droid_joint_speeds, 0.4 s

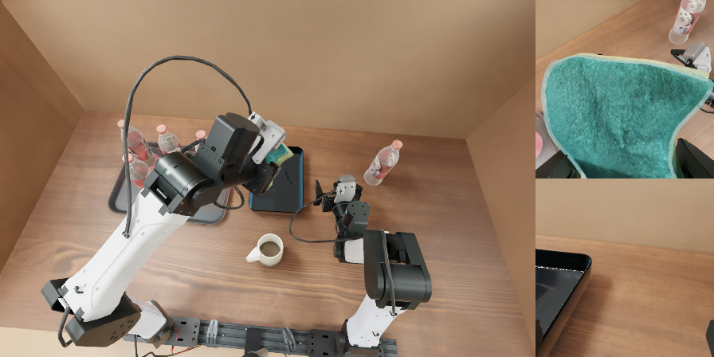R joints 1 112 33 67 -11 -3, 459 -209 111, 96 21 -19, 21 -98 1, 97. L joints -37 94 115 -64 -1 0, 343 -1 385, 59 -42 -68, -58 -81 0, 58. Camera 26 -20 895, 48 2 -88, 8 -100 2

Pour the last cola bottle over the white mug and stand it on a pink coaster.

[-0.26, 0.04, -0.05, 0.15, 0.00, 0.00, 0.00, 0.00, 0.00, 0.00, 0.00, 0.00, 0.00, 0.69]
